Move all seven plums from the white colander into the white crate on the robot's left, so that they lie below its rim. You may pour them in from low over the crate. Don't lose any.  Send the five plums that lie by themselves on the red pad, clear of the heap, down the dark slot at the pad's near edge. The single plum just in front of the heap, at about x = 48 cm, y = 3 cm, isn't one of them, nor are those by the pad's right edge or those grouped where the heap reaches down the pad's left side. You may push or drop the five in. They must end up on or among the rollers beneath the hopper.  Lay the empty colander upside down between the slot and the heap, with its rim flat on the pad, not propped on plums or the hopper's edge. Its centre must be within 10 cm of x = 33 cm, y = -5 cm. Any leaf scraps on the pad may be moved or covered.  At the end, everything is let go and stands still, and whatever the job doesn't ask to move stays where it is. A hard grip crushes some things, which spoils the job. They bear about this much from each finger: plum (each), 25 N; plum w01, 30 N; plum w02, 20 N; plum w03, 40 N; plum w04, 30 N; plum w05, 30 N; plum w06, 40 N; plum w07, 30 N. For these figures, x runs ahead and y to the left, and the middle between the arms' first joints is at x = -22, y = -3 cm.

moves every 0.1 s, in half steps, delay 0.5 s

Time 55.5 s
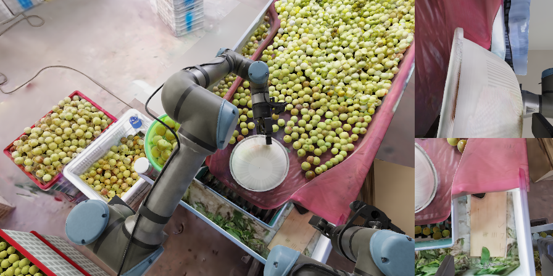C565 R590689260513598516579500439088 L563729344509531405503405469087

L497532515
L496532514506500500500
L496534514507500502500
L498532513508500501500
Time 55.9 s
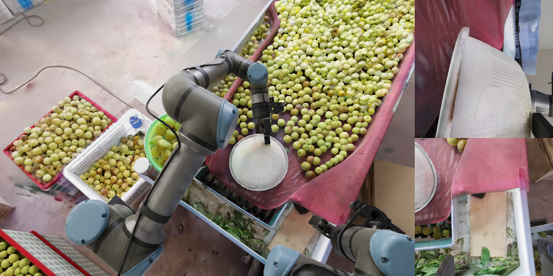C565 R590689260513598516579500439088 L563734347509536407503407465087

L498532513507500502500
L496532514511500501500
L496532517518500503500
L496526519527502504500
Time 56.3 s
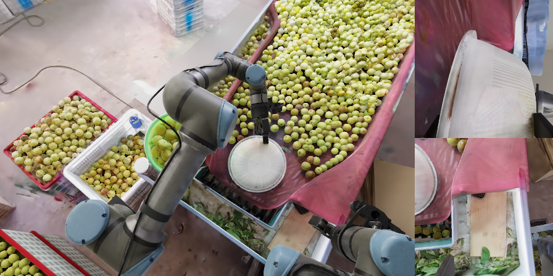C565 R590689260513598516579500439088 L562739350510539408504408462088

L498516520531500503500
L499510517534500503500
L499506514534500503500
L500484521523502502500
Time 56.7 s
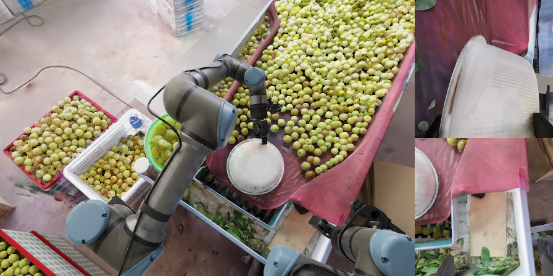C565 R590689260513598516579500439088 L562745352509545411505411455088

L499462527511500501500
L497428539
L493406548
L496386548
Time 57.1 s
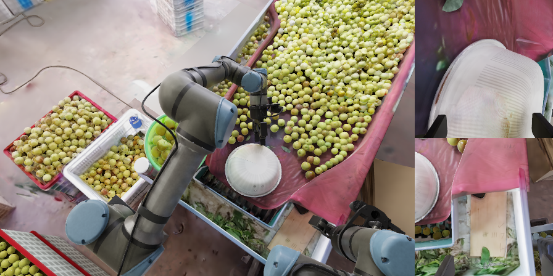C565 R590689260513598516579500439088 L562748355508562422507422438087

L496378542
L497372531
L497370524
L499382514
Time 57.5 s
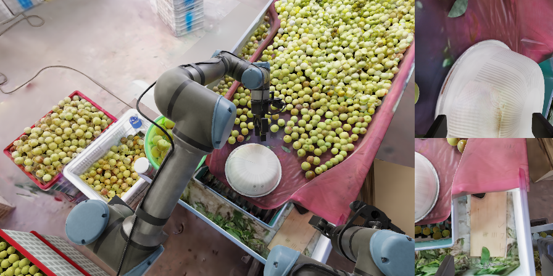C565 R590689260513598516579500439088 L561738361508566425507424435087

L498392510
L500436506
L498470504
L498496501
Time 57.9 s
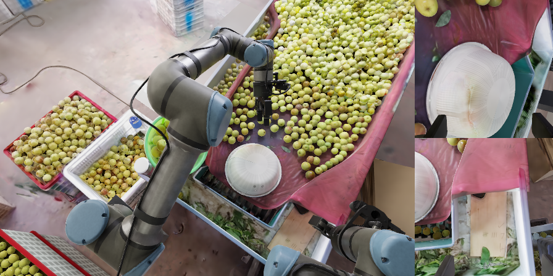C565 R590689260513598516579500439088 L561716367508566425507424435087

hold
hold
L500496503
hold
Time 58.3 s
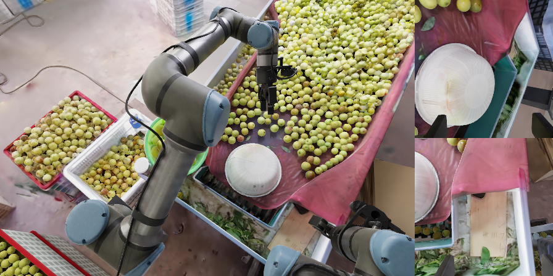C565 R590689260513598516579500439088 L561703368508566425507425435087

hold
hold
hold
hold
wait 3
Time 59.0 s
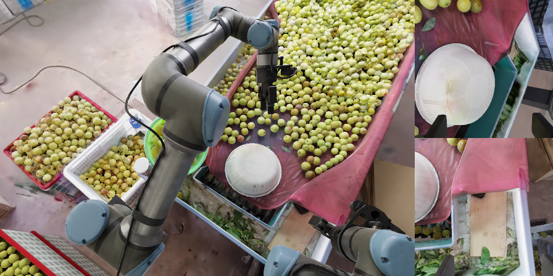C565 R590689260513598516579500439088 L560703368508566425507425434087

hold
hold
hold
hold
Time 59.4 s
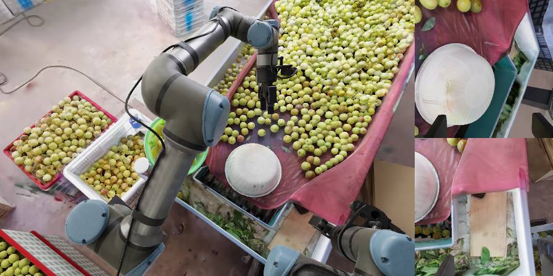C565 R590689260513598516579500439088 L560703368508566425507425435087

hold
hold
hold
hold
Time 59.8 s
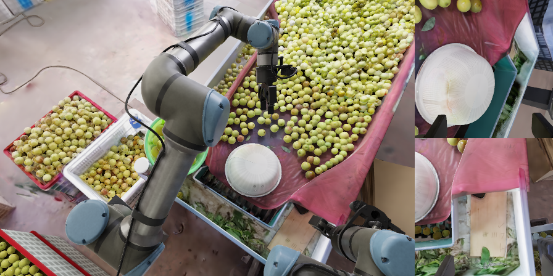C565 R590689260513598516579500439088 L560703368508566425507425434087

done
